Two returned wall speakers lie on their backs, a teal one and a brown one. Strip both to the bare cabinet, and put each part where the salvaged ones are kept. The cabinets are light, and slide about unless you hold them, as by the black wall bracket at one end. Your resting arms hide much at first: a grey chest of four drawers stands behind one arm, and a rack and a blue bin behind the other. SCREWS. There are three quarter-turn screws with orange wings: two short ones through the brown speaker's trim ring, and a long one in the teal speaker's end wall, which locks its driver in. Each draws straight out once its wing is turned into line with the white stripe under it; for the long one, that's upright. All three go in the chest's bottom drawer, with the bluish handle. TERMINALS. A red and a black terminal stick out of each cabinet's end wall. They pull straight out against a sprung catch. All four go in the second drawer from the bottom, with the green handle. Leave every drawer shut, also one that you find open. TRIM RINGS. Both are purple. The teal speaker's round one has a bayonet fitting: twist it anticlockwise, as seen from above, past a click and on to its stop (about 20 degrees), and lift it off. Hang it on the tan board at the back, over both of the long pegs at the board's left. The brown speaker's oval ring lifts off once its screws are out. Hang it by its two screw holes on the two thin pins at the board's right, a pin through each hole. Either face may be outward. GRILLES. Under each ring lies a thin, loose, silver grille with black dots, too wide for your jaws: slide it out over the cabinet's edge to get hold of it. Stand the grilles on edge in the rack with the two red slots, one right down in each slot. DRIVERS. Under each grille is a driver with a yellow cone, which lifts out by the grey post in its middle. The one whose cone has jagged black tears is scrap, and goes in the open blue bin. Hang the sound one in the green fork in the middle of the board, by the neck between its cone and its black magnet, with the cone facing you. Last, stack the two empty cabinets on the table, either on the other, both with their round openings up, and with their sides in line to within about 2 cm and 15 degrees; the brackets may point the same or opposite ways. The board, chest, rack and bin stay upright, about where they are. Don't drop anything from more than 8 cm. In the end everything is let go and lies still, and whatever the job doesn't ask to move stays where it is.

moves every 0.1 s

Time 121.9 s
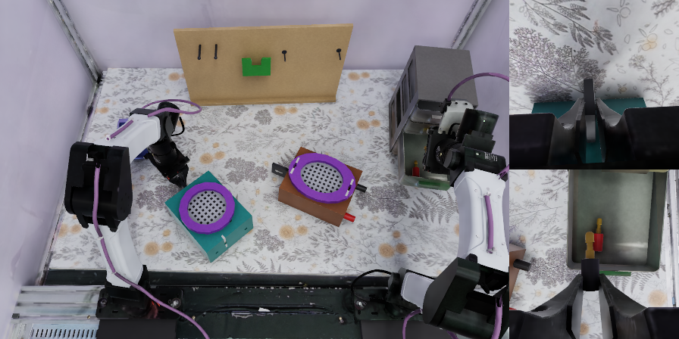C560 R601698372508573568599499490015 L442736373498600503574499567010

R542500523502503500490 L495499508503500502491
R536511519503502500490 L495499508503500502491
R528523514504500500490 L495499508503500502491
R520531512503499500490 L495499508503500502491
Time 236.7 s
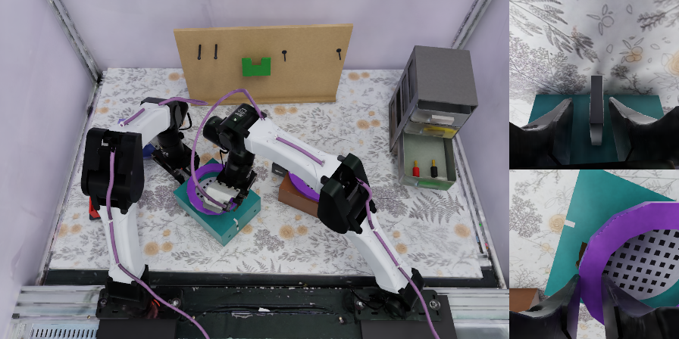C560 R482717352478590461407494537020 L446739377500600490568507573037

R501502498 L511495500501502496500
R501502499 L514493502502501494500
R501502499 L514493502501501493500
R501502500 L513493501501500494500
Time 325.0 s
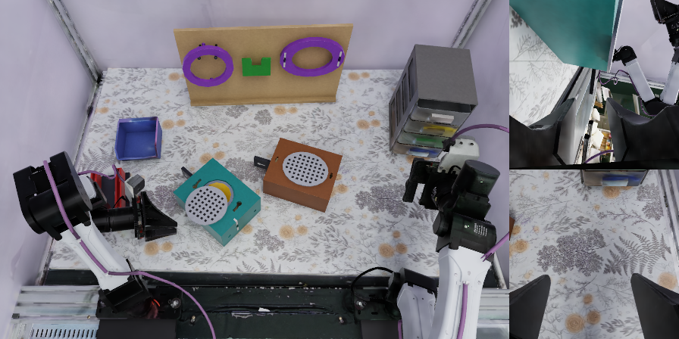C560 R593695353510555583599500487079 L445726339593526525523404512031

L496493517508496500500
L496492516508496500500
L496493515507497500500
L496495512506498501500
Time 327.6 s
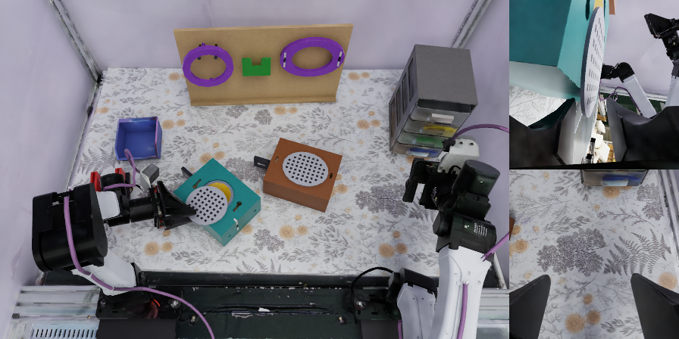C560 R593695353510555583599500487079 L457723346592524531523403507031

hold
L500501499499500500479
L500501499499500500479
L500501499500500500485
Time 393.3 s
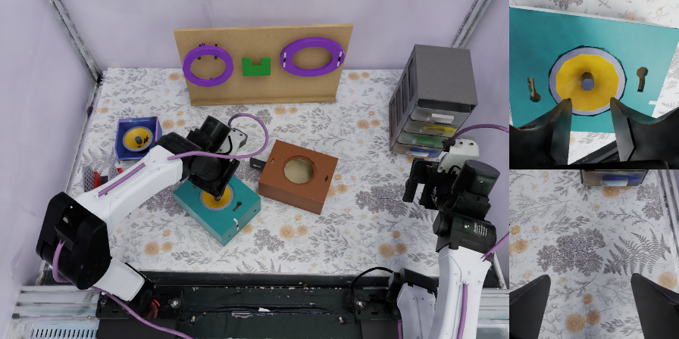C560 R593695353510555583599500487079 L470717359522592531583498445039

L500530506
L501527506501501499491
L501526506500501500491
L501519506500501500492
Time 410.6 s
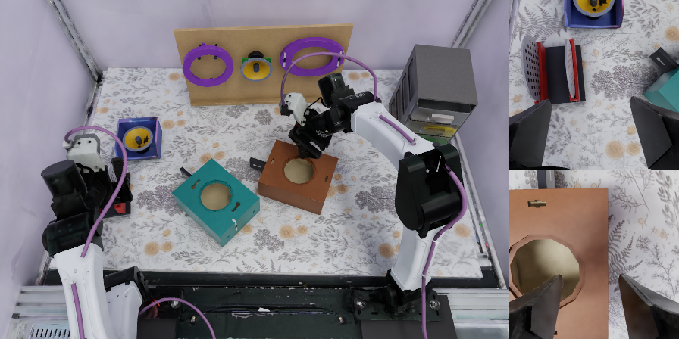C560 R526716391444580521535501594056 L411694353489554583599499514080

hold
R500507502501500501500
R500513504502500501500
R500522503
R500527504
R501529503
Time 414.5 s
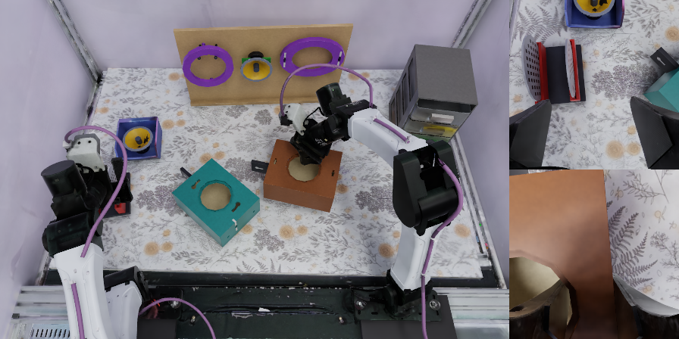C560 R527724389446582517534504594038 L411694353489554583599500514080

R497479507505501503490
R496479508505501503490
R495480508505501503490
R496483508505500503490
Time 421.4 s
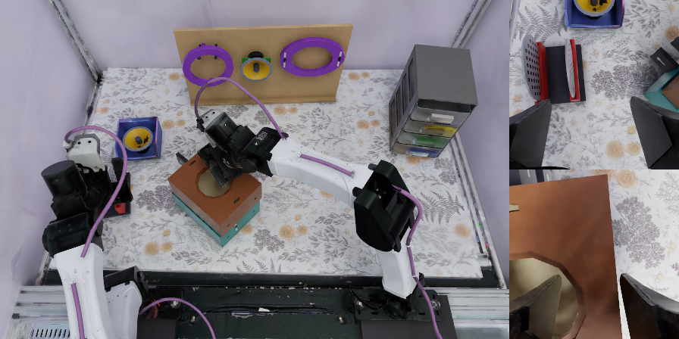C560 R476710370458579545574501568058 L411694353489554583599499514080

R505503496
R503501497
R502500499
hold
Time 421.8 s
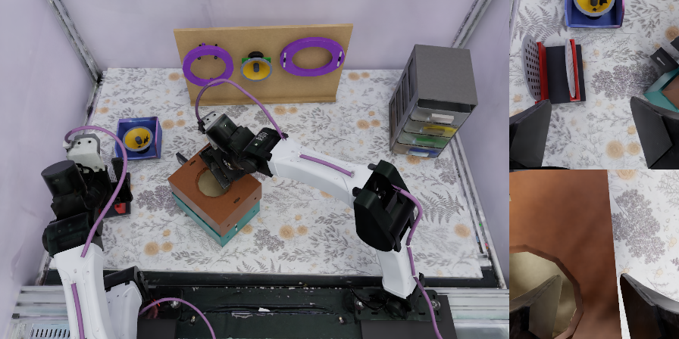C560 R477711369460581543574500568058 L411694353489554583599499514080

hold
R499498500
R499498501
R499498501
R499498501
R499498501
R499498501
R499498501
R501491500
R504485500499500499500
R507474499
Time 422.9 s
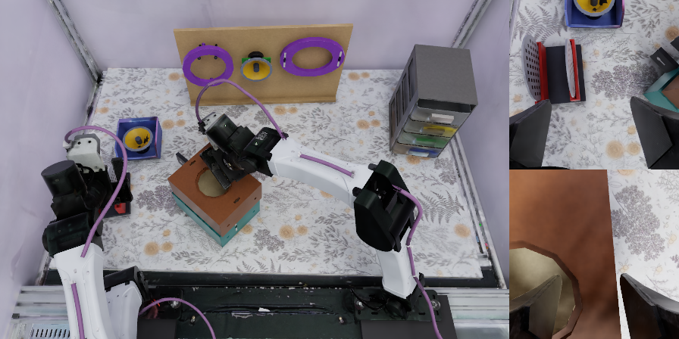C560 R478711369461582543574500568058 L411694353489554583599499514080

R507464498
R510456495
R514452491
R517450491501502501500
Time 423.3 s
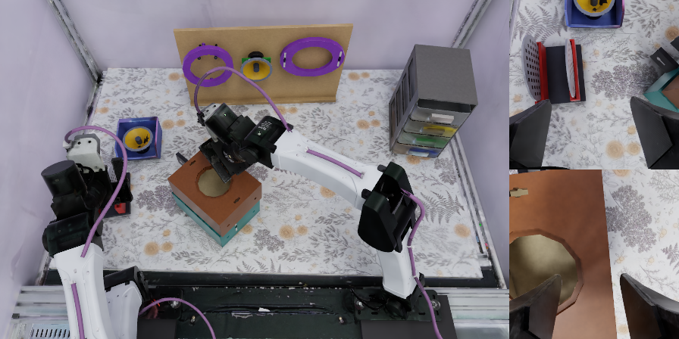C560 R479700368461582542574500568058 L411694353489554583599499514080

R518451492503503503500
R529465493505506503522
R540478496506510503522
R560492496507515503516
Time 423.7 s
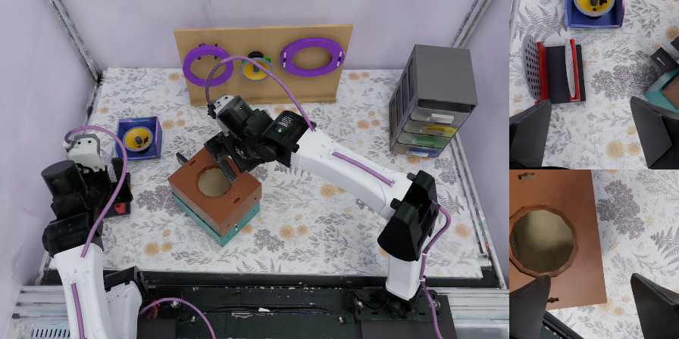C560 R488691364460579546575500566079 L411694353489554583599499514080

R573498498508520503500
R581500500509522504500
R581497501511523504500
R580498501511522504500
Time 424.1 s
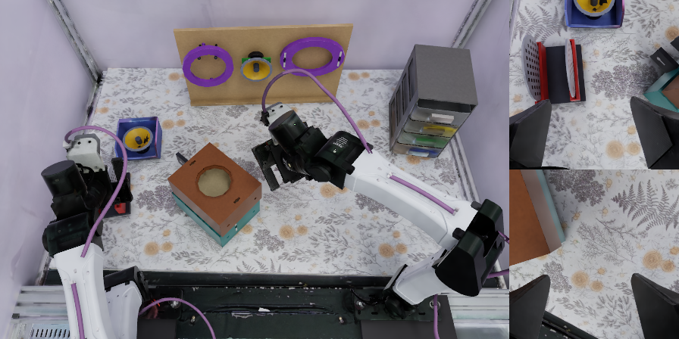C560 R514692360468576557586498551080 L411694353489554583599499514080

R580501500511522503500
R580504498510522503500
R581506497510521502500
R580505497509520502500
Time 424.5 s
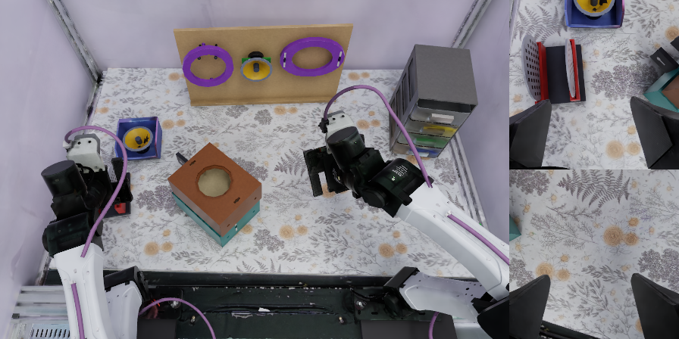C560 R540692357479569569595498531080 L411694353489554583599499514080

R579506497509519501500
R577506497508517501500
R574508495507514500500
R571508495507512500500
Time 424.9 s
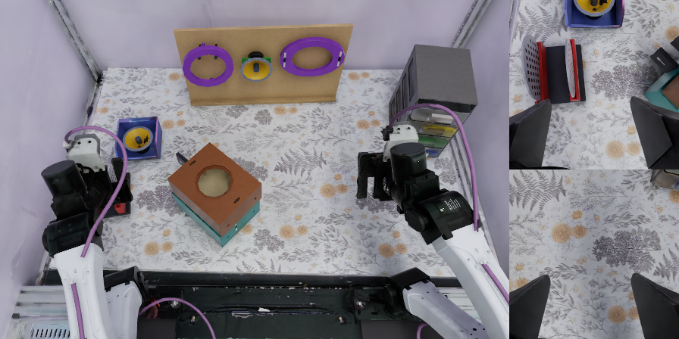C560 R568692355496562579600500506080 L411694353489554583599499514080

R566508496507510500500
R556508498505507499500
R546507500504504499500
R531506503503501499500
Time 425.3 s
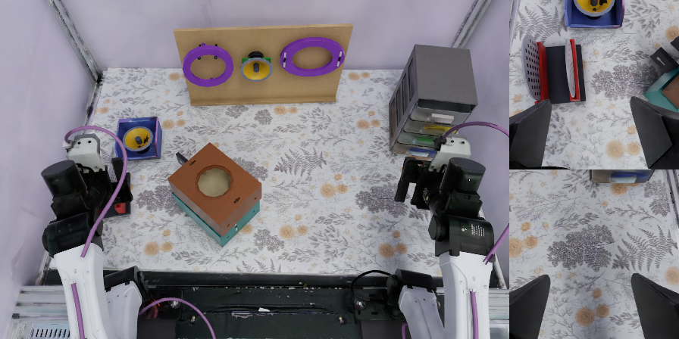C560 R589693352511557582599500486080 L411694353489554583599499514080

R522506504502500499500
R510504505502497499500
R503502507502496499500
R499503507501496499500
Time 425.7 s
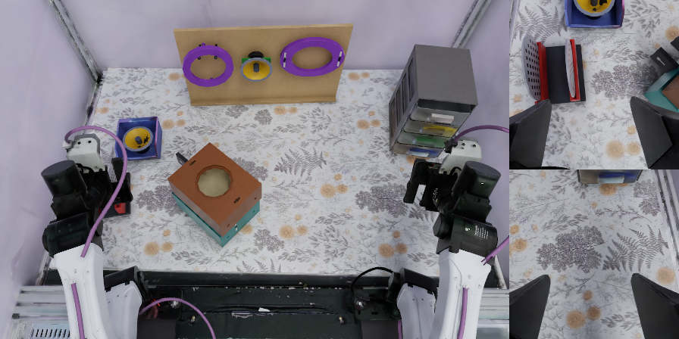C560 R593694352512556582599501485080 L411694353489554583599499514080

R499503506500497500500
R500503506
R501503506
R500503505
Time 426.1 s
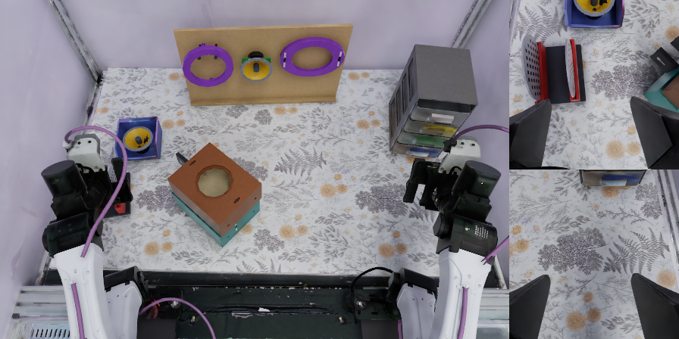C560 R593694352511555583599500487080 L411694353489554583599499514080

R501503504
R501503502
hold
hold
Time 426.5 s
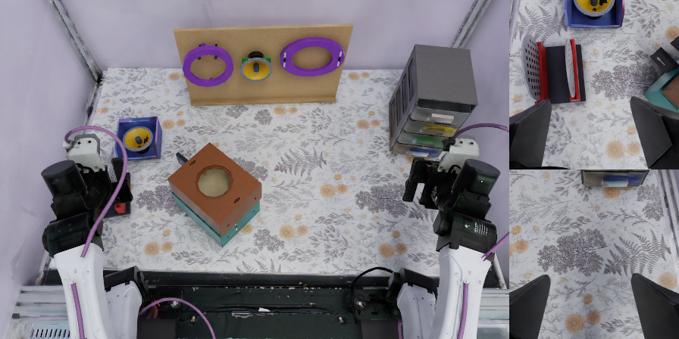C560 R593695353510555583599500487080 L411694353489554583599499514080

hold
hold
hold
hold
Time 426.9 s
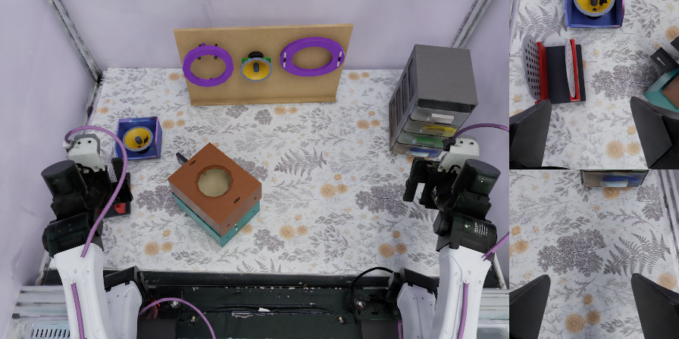C560 R593695353510555583599500487080 L411694353489554583599499514080

hold
hold
hold
hold
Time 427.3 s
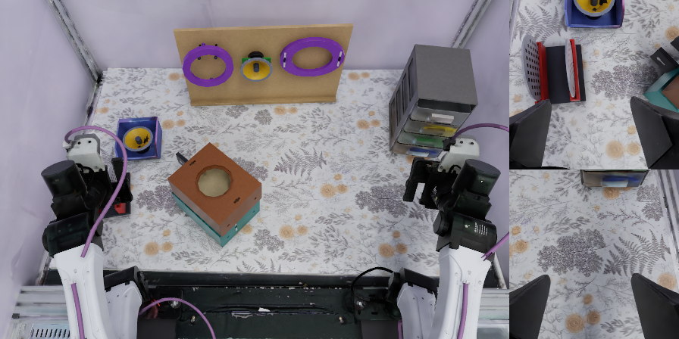C560 R593695353510555583599500487080 L411694353489554583599499514080

hold
hold
hold
hold
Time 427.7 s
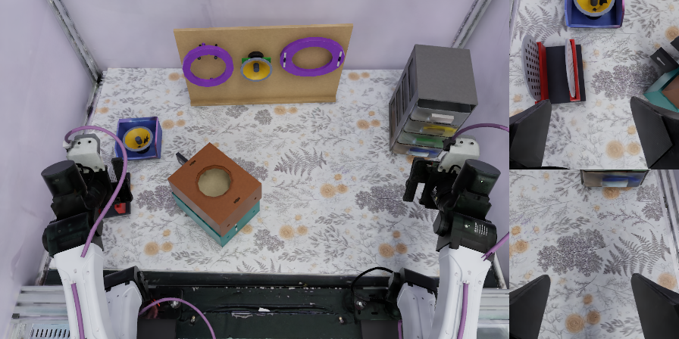C560 R593695353510555583599500487080 L411694353489554583599499514080

done
